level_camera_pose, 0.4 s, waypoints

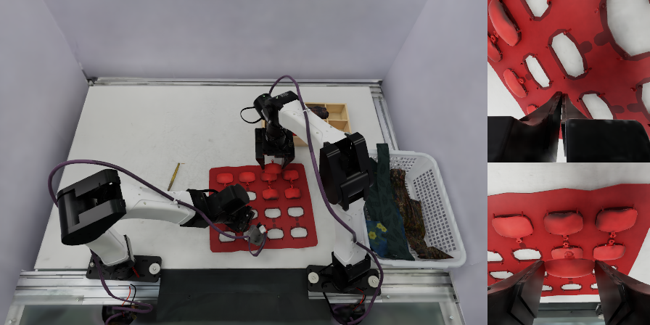R 103 862 500, 1 100 5, 100 -1 1, 53. L -5 913 375, 50 81 30, -45 54 -72, 0. Camera 944, 1 86 51, 100 -1 0
R526715375501600505600499501053 L499728344550581530455554428000

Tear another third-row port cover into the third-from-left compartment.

R541710387500599511600500504040 L501724345553579531458556429000
